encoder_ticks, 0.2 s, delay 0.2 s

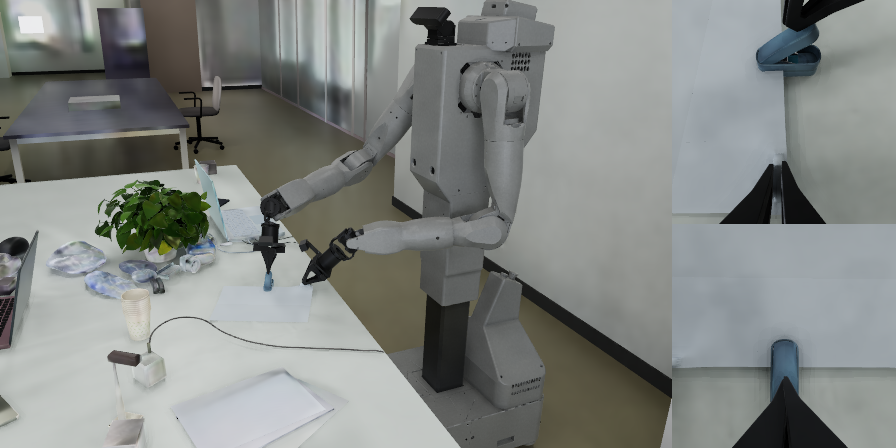R joints -30 -20 39 67 13 -35 53, 665 -65 66, 21 43 -88, 91 -41 1, 0. L joints -1 5 -22 -89 -2 41 8, 561 6 41, 62 -33 -71, -47 -88 0, 6. Torso joints -205. Base. Camera 1139 1676 884, -36 -87 -34, -92 38 0
1707,1823,2493,2805,2201,1644,2657,0,2035,2104,1795,1039,2028,2510,2136,6,-205,0,0,2048

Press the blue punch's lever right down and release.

1706,1823,2497,2803,2205,1636,2656,0,2035,2104,1795,1039,2028,2510,2136,4,-205,0,0,2048
